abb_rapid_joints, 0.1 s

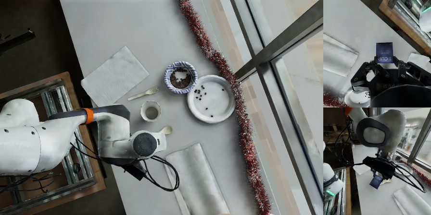R joints -7 -14 -17 -153 -8 132 -51, 331 -152 134, -15 3 -99, -55 83 11, 63. Camera 439 -155 1255, 3 10 -99, 94 -34 0
MoveAbsJ [-7.0,-13.8,-17.2,-153.5,-8.0,132.4,-50.8], vmax, fine, tool0;
g_MoveTo 63.3;

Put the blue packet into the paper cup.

MoveAbsJ [-4.0,-24.6,-23.5,-157.1,2.4,131.8,-67.8], vmax, fine, tool0;
g_MoveTo 52.9;
